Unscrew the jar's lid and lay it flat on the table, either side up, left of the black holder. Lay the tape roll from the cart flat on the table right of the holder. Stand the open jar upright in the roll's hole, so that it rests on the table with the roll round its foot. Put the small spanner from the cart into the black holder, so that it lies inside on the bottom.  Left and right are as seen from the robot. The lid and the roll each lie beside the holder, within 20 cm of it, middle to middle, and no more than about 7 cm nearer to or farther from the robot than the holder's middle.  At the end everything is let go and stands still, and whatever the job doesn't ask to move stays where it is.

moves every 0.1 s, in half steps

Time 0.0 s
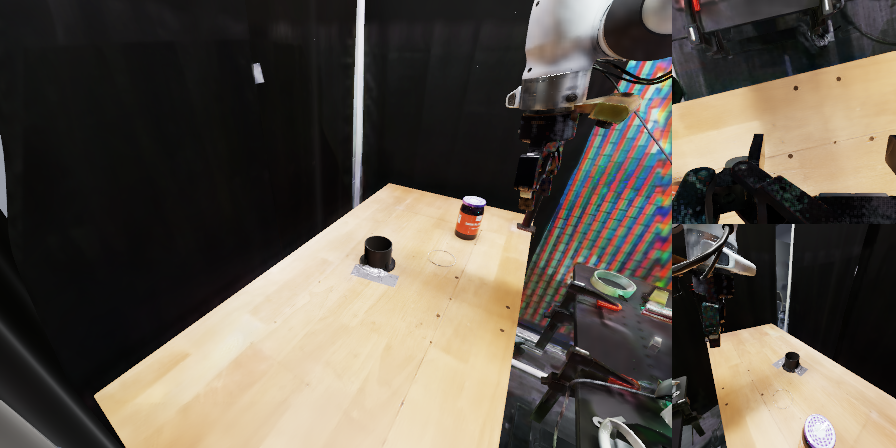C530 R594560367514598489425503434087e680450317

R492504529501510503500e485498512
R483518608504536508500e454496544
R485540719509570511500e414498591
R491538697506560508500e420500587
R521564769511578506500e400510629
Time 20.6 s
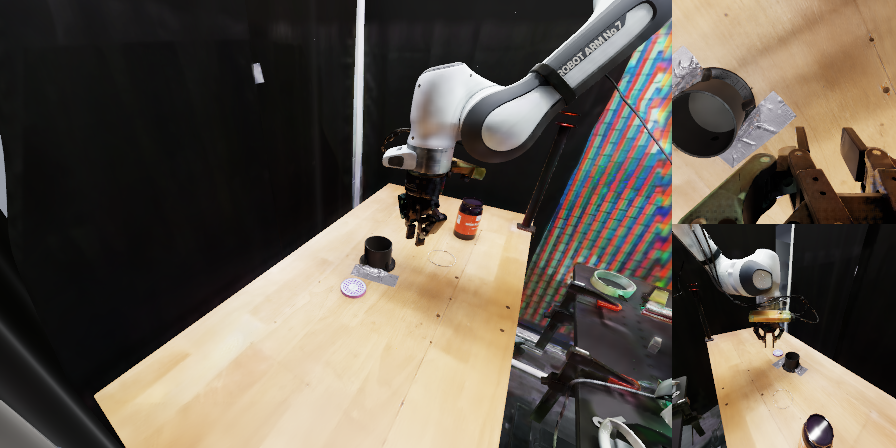C530 R545590382501600500541500409030e640462350

hold
hold
hold
R521506520501506498500e505498504
R580518569503522492500e523492508
R675534633505544485500e547482510
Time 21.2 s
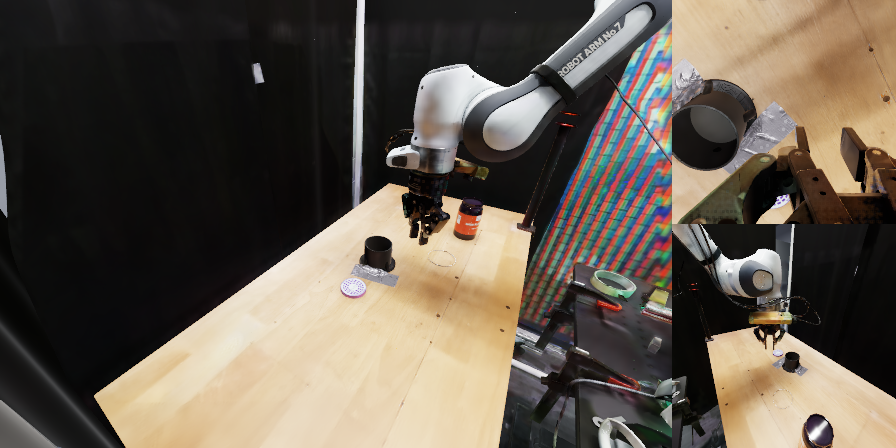C530 R550592387503600500537499407030e642461350

R783546682508570477500e574470506
R735534642508558482500e561474500
R798532624510570478500e578468488
R701516561508550484500e553476480
R781520548507568479500e570468469
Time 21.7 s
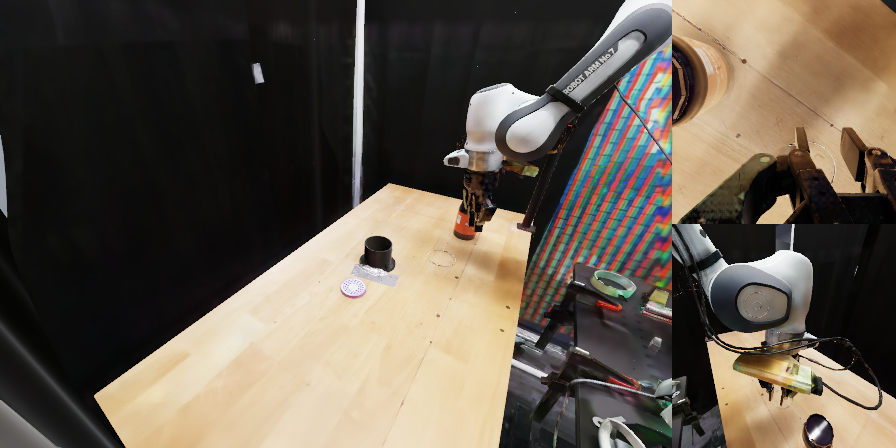C530 R600600413515599497498497400030e654457352

R700510525508550484500e550476470
R782516502507570479500e569472458
R825520457503586478500e578470444
R756514455504568482500e561476451
R751514418501572484500e561476438
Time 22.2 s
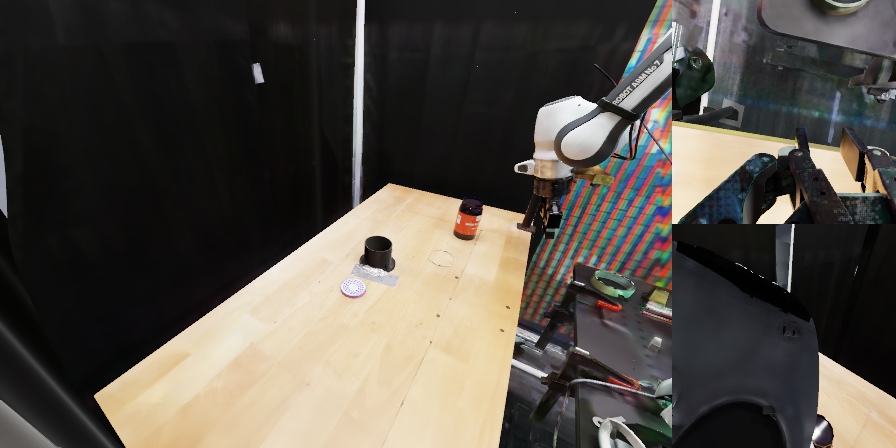C530 R653605410521597485453497412030e666453347

R712510390501572485500e552480433
R681510375498570487500e546482431
R627506399501552492500e535486440
R568498443504530493500e519490456
R527492482506514494500
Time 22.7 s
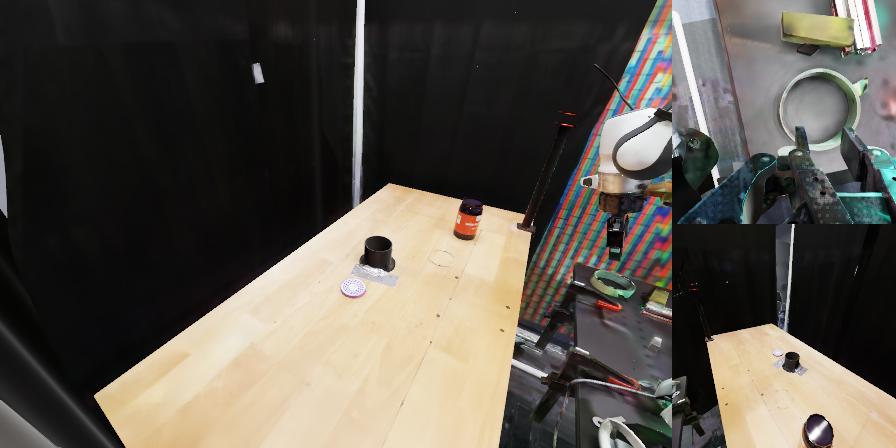C530 R680609390518595475426496433030e673451339

R509488503506506494500
R507490511504504493500
R506492513504502493500
R506492513504502493500
R505494510502502494500
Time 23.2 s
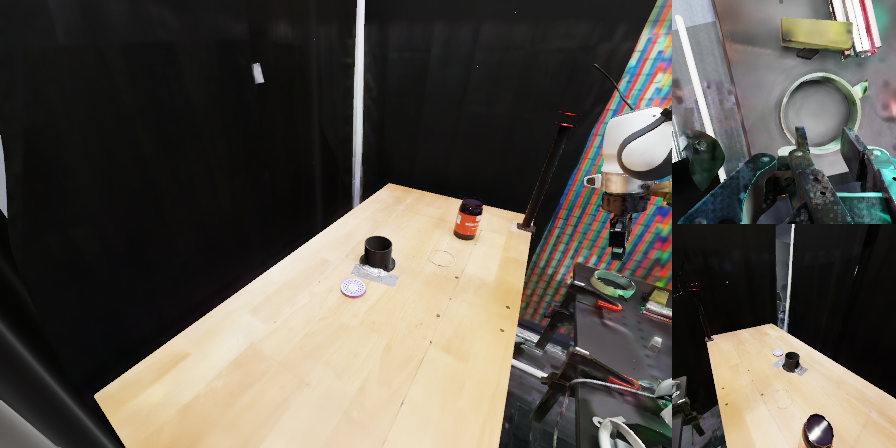C530 R681608390519595476424499435030e674450337

R503494509
R502496507
R501498504
hold
hold
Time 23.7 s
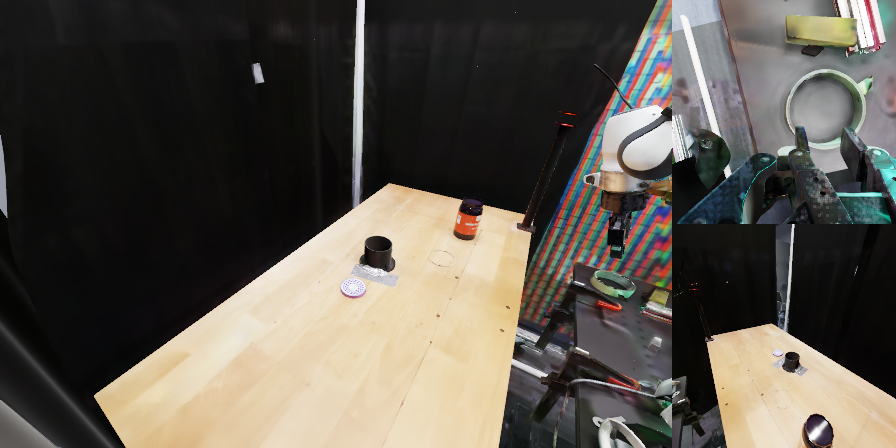C530 R681607391520595477424500435030e674450337

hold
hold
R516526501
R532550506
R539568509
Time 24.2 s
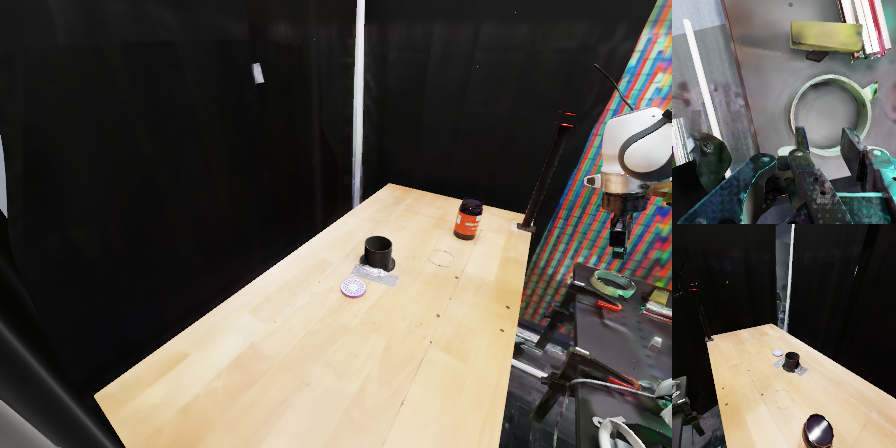C530 R683609391521595477425501434030e674451339

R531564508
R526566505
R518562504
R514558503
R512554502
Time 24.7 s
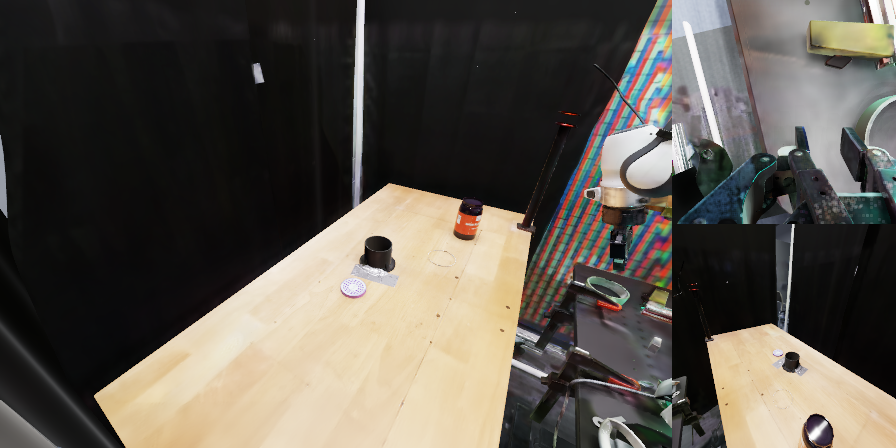C530 R687618391522594475424500434030e675454352

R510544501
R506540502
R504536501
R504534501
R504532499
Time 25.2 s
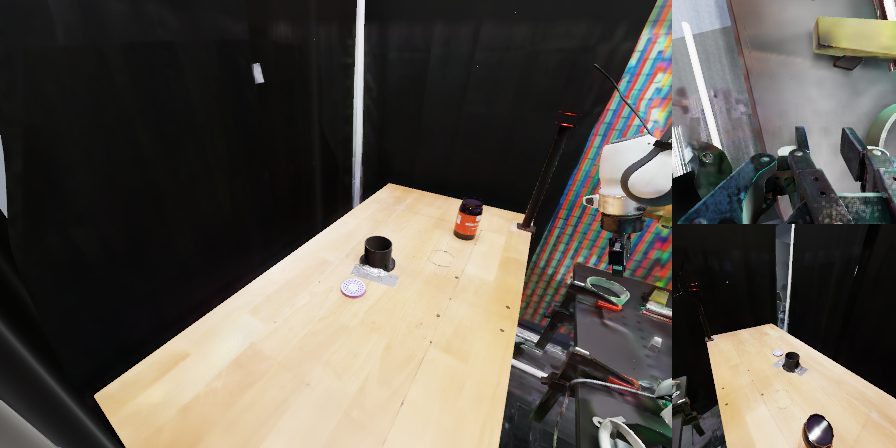C530 R689622391522594475424500434030e675456358

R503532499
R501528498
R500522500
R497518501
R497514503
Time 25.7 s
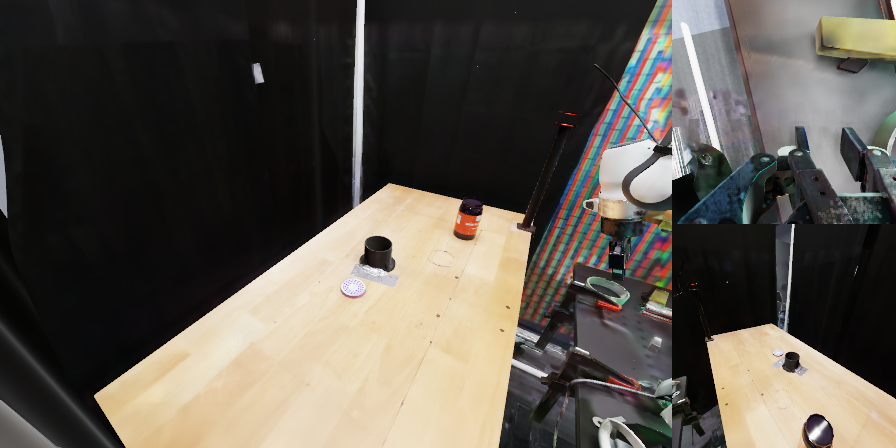C530 R690625390522594475424500435030e675458361

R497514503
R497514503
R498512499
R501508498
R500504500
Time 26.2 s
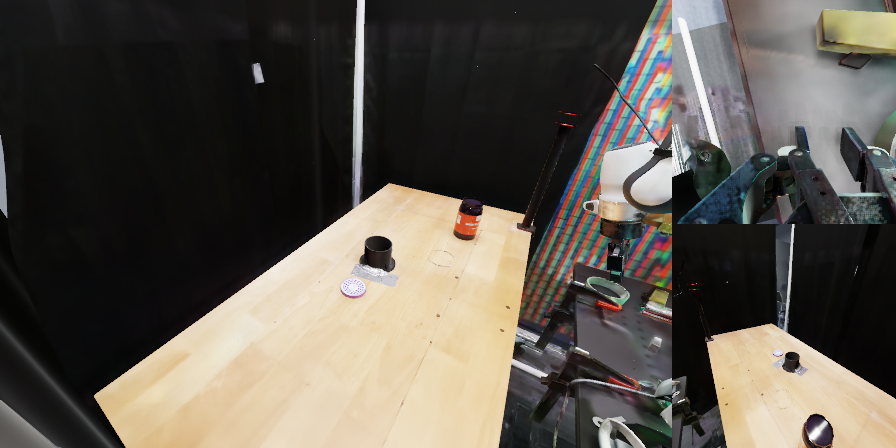C530 R689626390520595476424500435030e675459363

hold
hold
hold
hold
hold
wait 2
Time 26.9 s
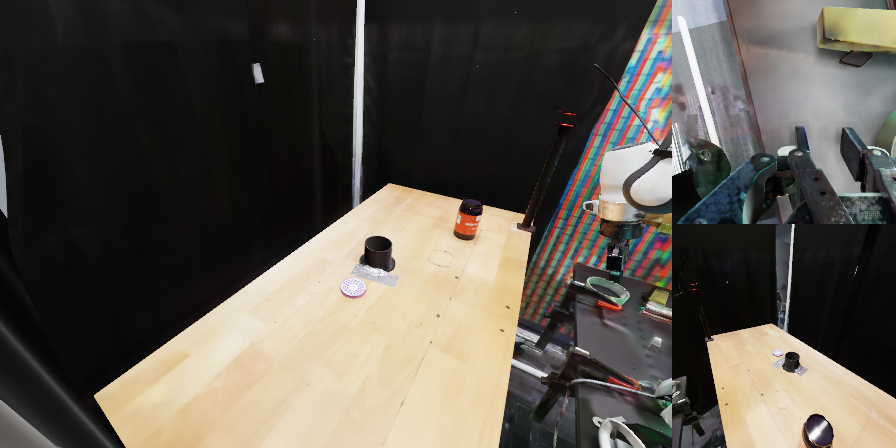C530 R689627391520595476424500435030e675459363

hold
hold
R494472504
R490446511
R465434497
R445432482
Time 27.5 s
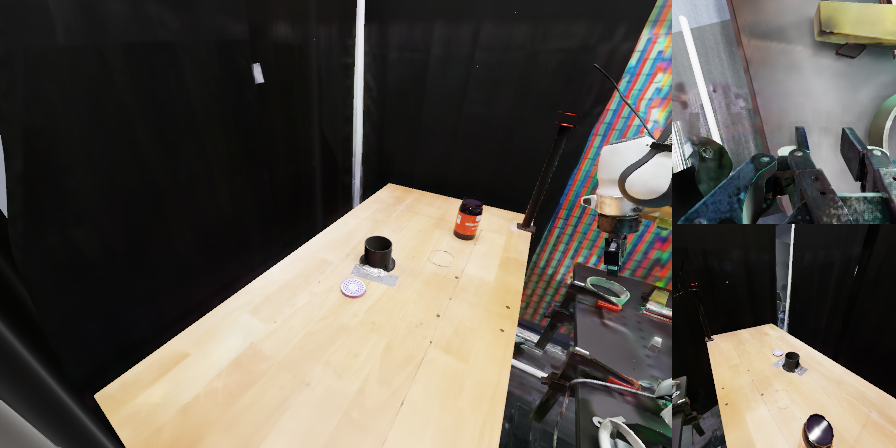C530 R687622392520595476424500435030e675457359

R435440468
R448472455
R465498454
R479518457
R482526465
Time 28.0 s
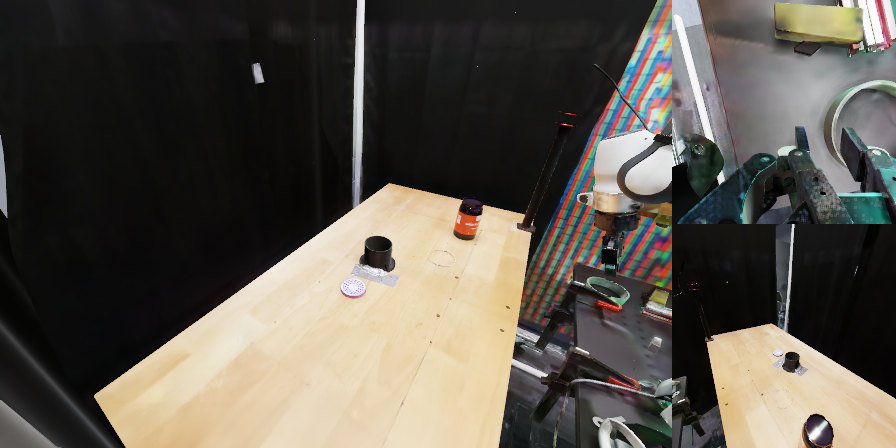C530 R680619387521595476425500434030e673454352

R483524475
R487526481
R492526487
R496526488
R498526489
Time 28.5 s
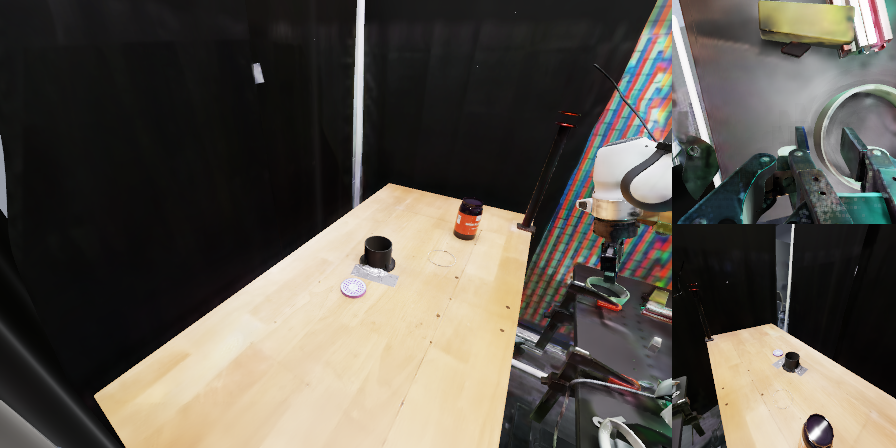C530 R679623385520595476425500434030e673455356

R501526490
R501524492
R499518496
R499514497
R498508499
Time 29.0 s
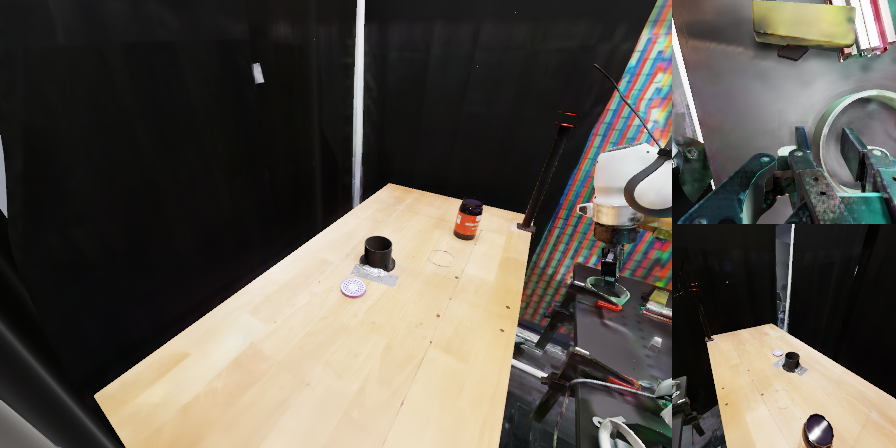C530 R679626384520595476424499435030e673457359

R499506502
R499506502
R499506502
R498506499
R498504499
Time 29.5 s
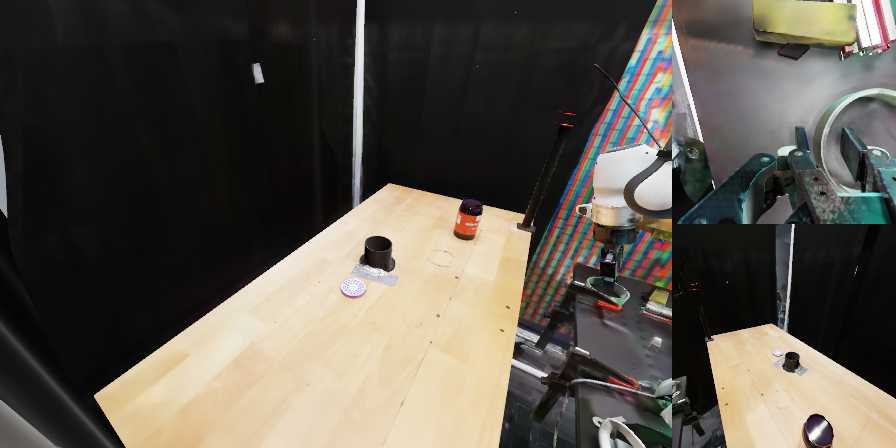C530 R679626384520595476424500435030e672457360

hold
hold
hold
R500500500500500500470
R500500500500498500470
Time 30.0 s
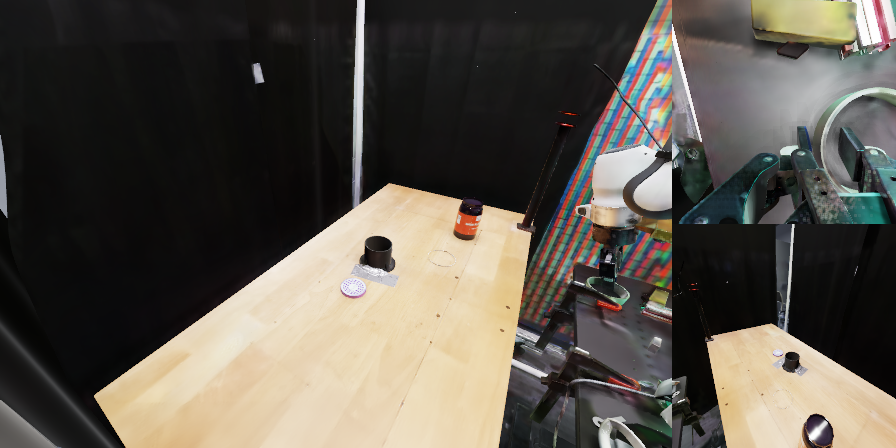C530 R679626384520595476424500435022e672458361

R500500500500498500473
R500500500500500500483
R500500500500500500493
hold
hold
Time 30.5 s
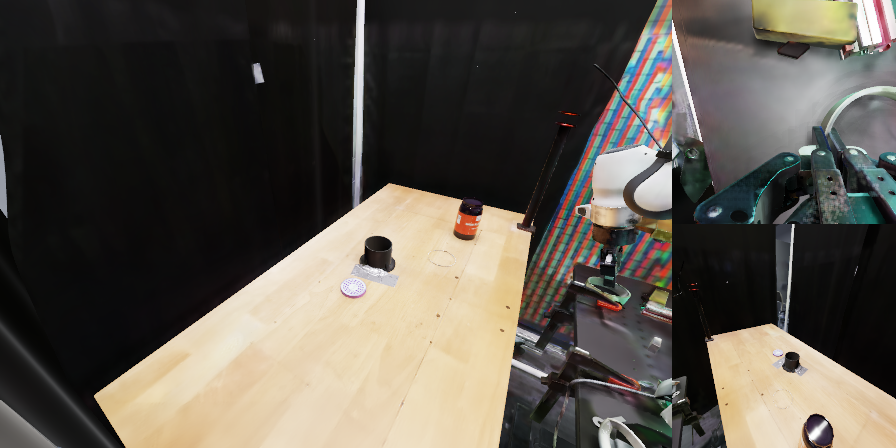C530 R679626384520595476424500435004e672457360

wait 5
R496480505
R492460510
R482428517
R473398523
R459380526
R449372527
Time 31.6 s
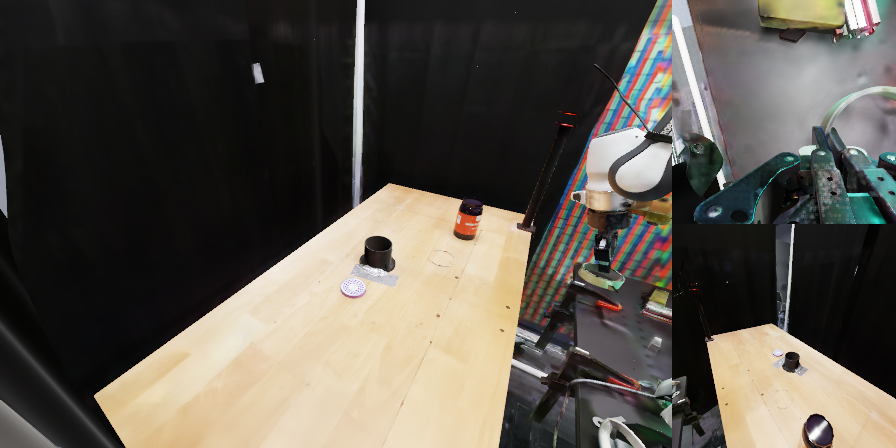C530 R675616389521595476423501436004e671453349

R434378526
R424388525
R441420512
R464450501
R485474489
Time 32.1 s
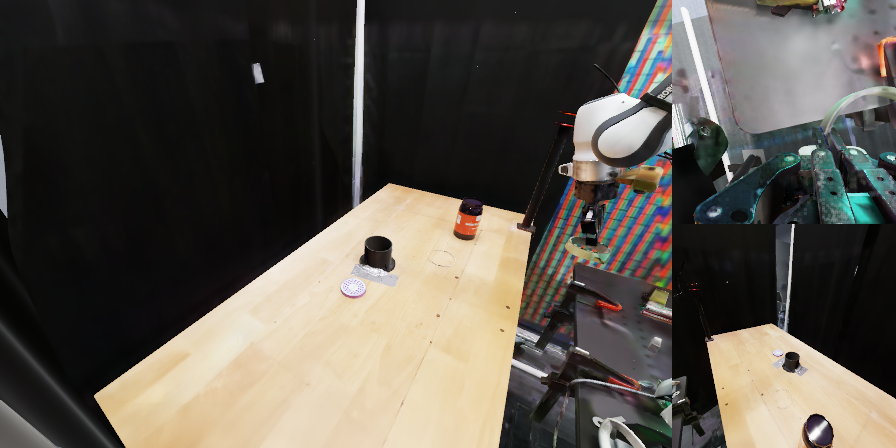C530 R665602395522595479424503435004e671450334

R492486485494500504496
R495488484494500504496
R494488485494500504496
R496488488
R497490495
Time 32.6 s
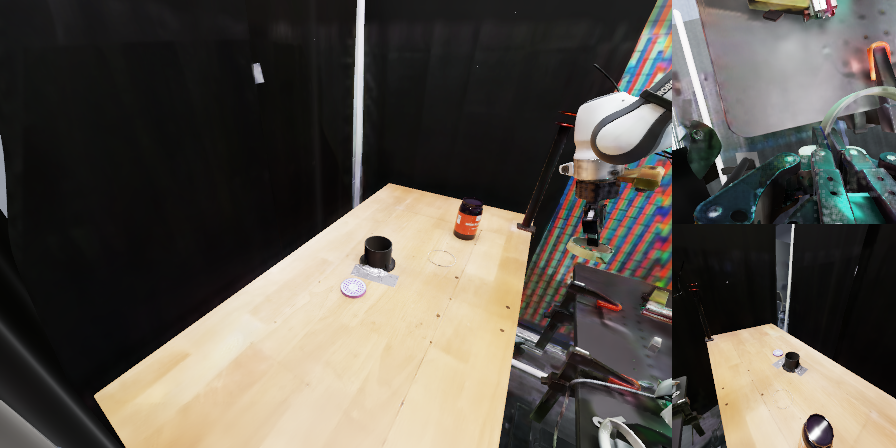C530 R664601394520595476424500435004e671450333

R499492497
R503496499
hold
R504502499
R503504497
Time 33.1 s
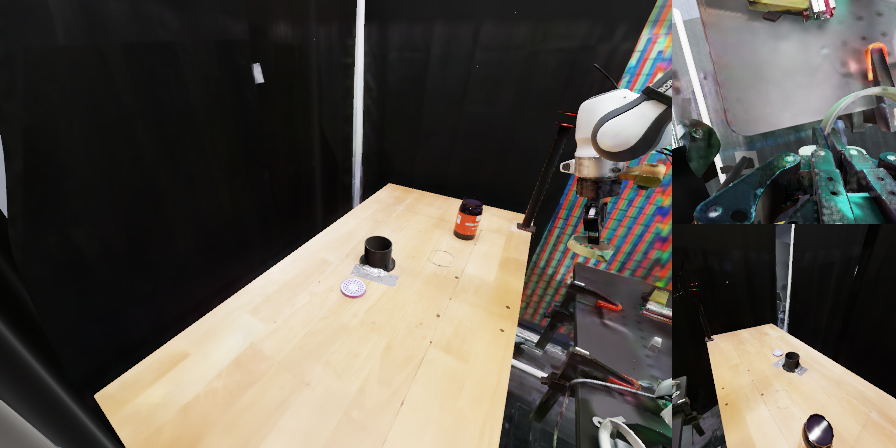C530 R664600394520595476424500435004e671450331

R501504498
hold
hold
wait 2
R469506504
R441508507
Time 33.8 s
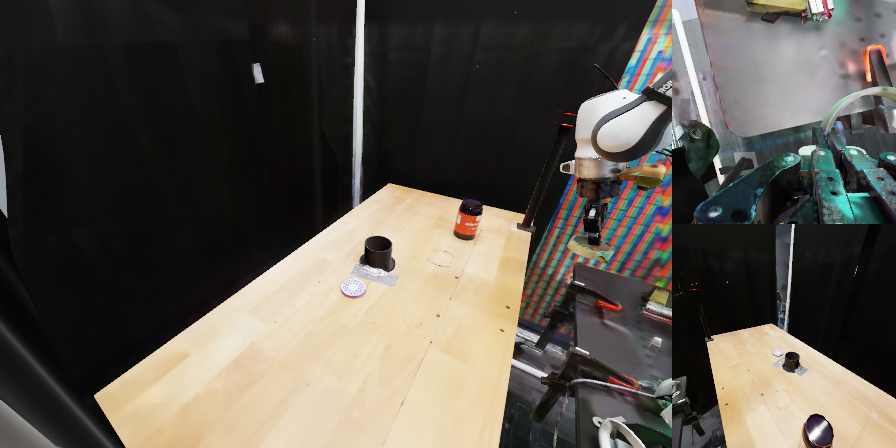C530 R663600393520595476424499435004e671450332

R414512511
R427512511
R419516515
R414520517
R401522519
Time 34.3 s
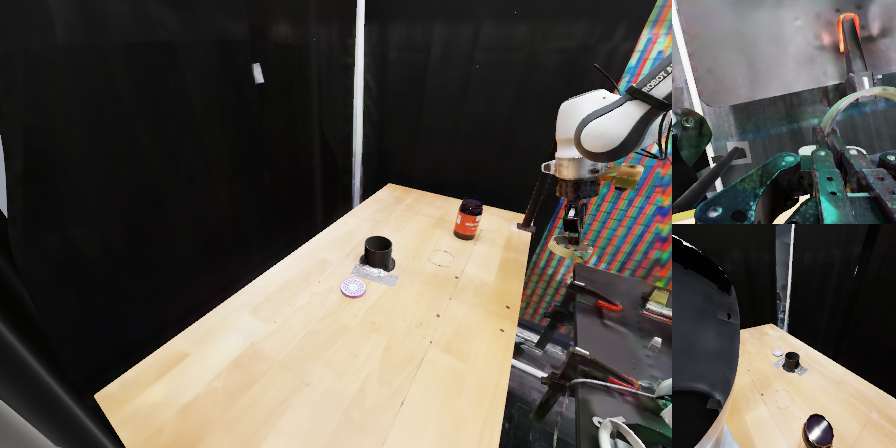C530 R650600394520595477425500433004e668450334

R421520516
R418522517
R416522518
R402522522
R423520516
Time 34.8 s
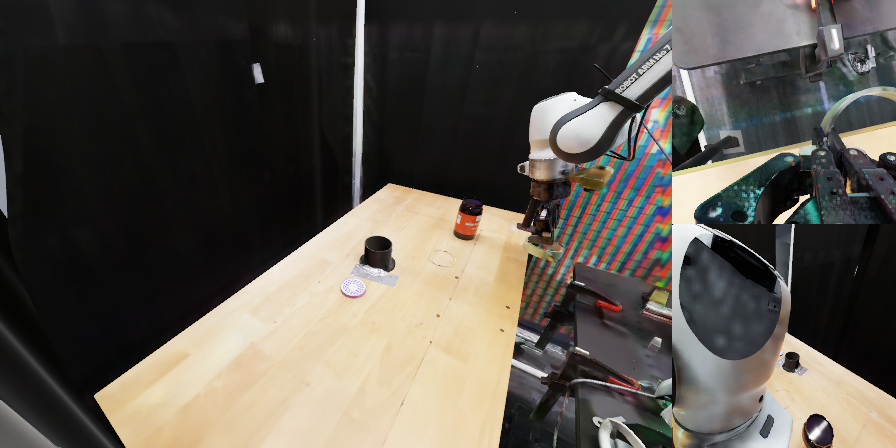C530 R636602397519596478426500433004e664452341

R418522517497504497496
R416522518497504497496
R404522521497504497496
R425520515496504494496
R424522519496506494496
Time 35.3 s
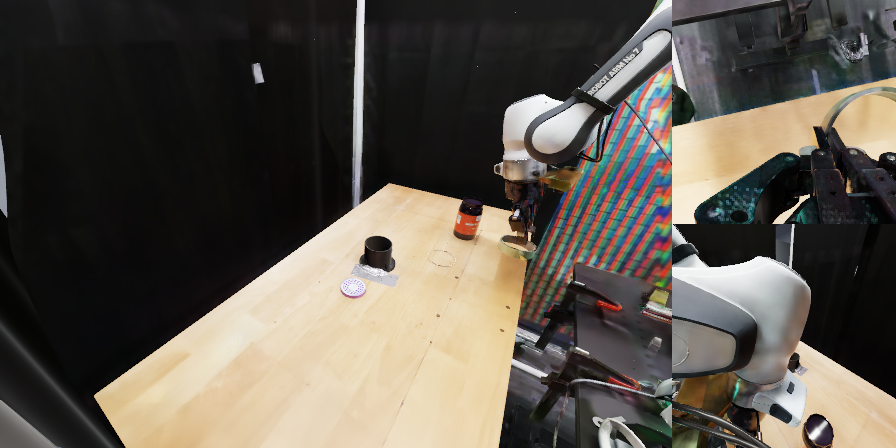C530 R622603400518596478426499433004e659455348

R420524524496506494496
R409524531496504494496
R430522525496504494496
R429526529498504493496
R427528535498504493496
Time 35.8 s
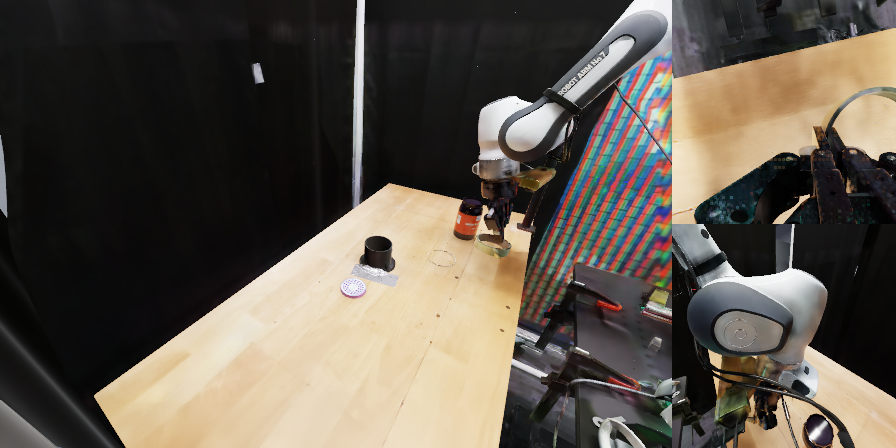C530 R608605404517596477425498434004e655459356

R417528540499502491496
R439526532499502491496
R437528538499502491496
R434530545499502491496
R425532555501502492496
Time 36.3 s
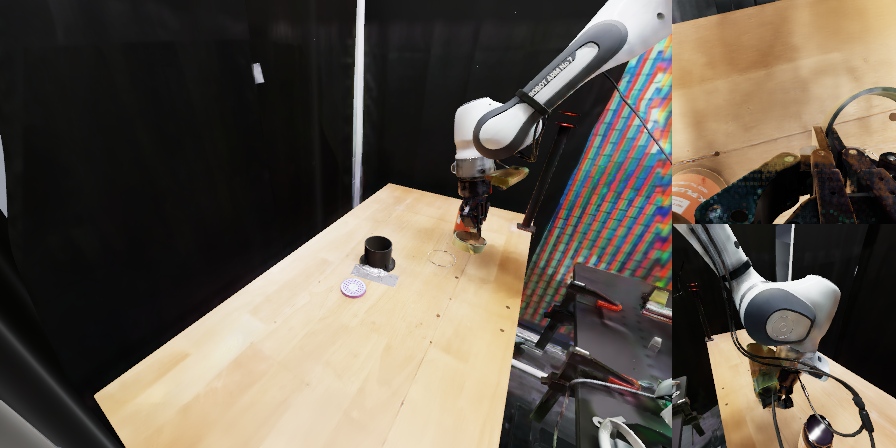C530 R595606409516596476425497434004e650464363

R443530544501502490496
R444534549501502490496
R443534557501502490496
R437534569501502490496
R454534556501502490496
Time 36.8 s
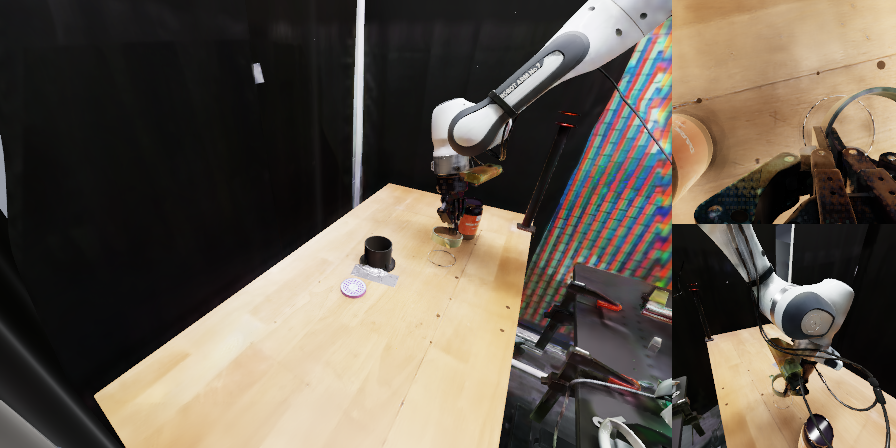C530 R583607417516596476425496434004e644471370

R454538562501502490496
R452540568502502488496
R446540579502502488496
R460538562502502488496
R457544566502502488496
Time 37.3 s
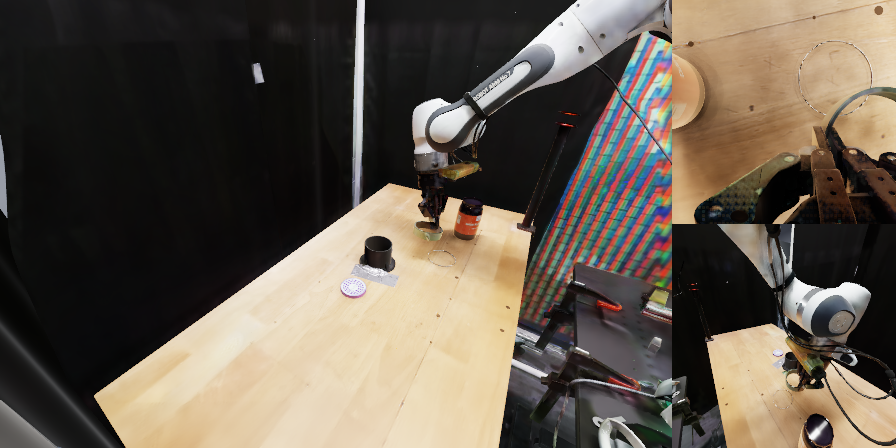C530 R573608427515596475425495434004e639480377

R456546569504502489496
R449548576504502487496
R463546561504502487496
R466550558504502487496
R471550554504502487496
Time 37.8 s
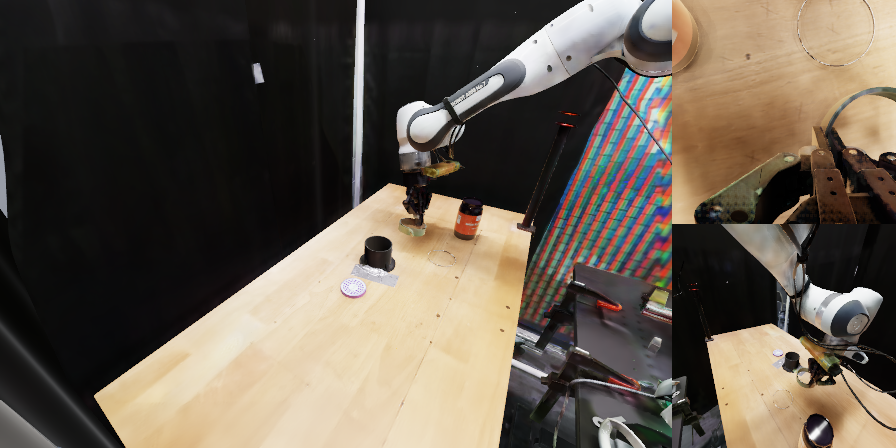C530 R564611436515595474425494434004e634491382

R475550551504502487496
R480548546504502487496
R488552536506502487496
R495554528506500487496
R501554522506500487496
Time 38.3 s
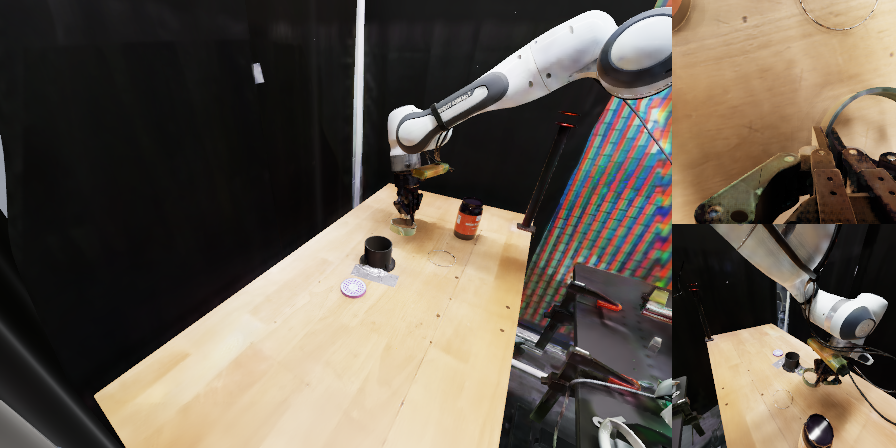C530 R559614441515595474425494435004e630500385

R504552518506500487496
R509544516506500487496
R512544515504500487496
R513546511504500487496
R513546511506500487496
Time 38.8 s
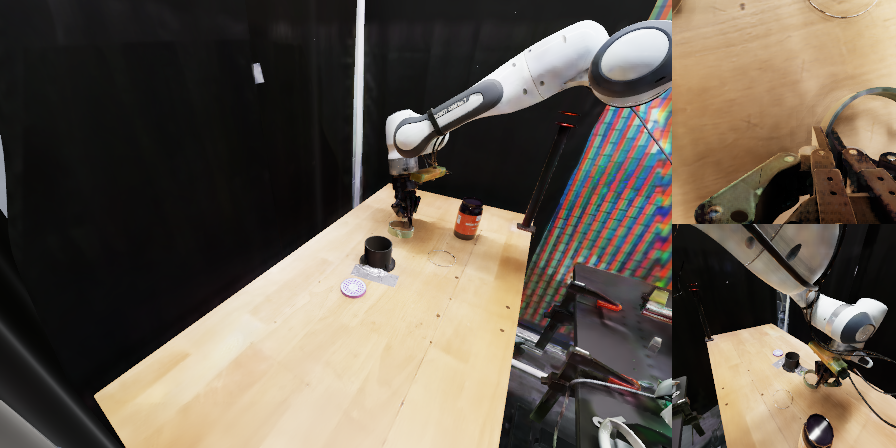C530 R559617442515595474424494435004e629503386

R514544509506500487496
R514538509506500487496
R513534511506498487496
R513532511506498487496
R514532509506498487496
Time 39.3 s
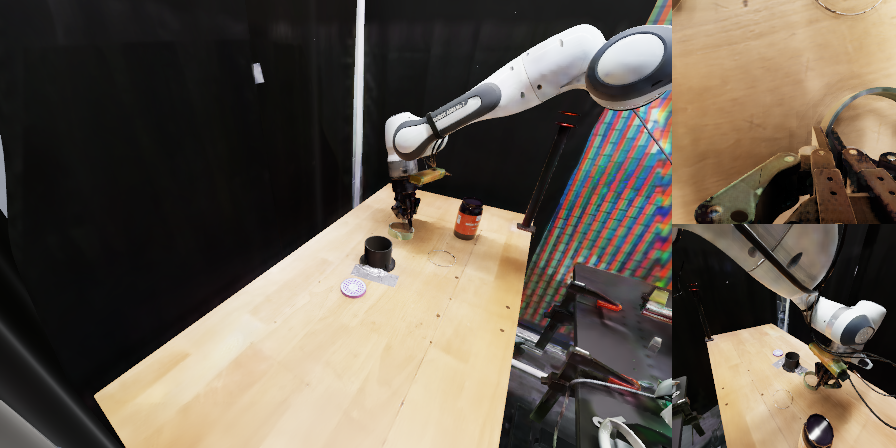C530 R559619443517595474425495434004e629505386

R511530506506500489496
R506520502505502491496
R503508503
hold
hold
